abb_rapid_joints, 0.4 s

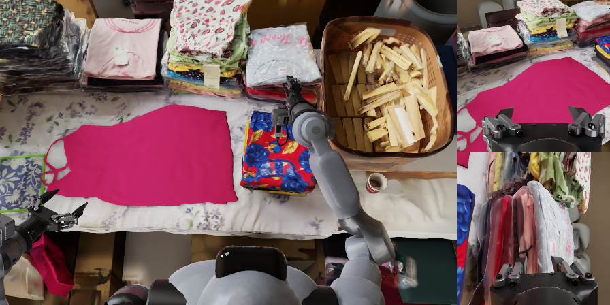R joints -24 67 2 95 -63 -22 -60, 720 -147 229, 87 11 -48, 47 6 88, 42. L joints 133 -53 -111 -123 -51 33 50, 291 452 277, 75 -30 -58, -37 -93 0, 90. Camera -14 29 1248, 42 1 -91, 3 -100 1
T_ROB_R: MoveAbsJ [-23.8,67.4,1.5,94.7,-62.5,-22.1,-59.7], vmax, fine, tool0;
T_ROB_R: g_MoveTo 41.7;
T_ROB_L: MoveAbsJ [133.4,-53.2,-110.9,-122.9,-50.9,33.5,50.3], vmax, fine, tool0;
T_ROB_L: g_MoveTo 89.8;

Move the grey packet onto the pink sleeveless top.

T_ROB_R: MoveAbsJ [-25.2,67.5,1.7,94.6,-62.6,-21.9,-55.3], vmax, fine, tool0;
T_ROB_R: g_MoveTo 42.3;
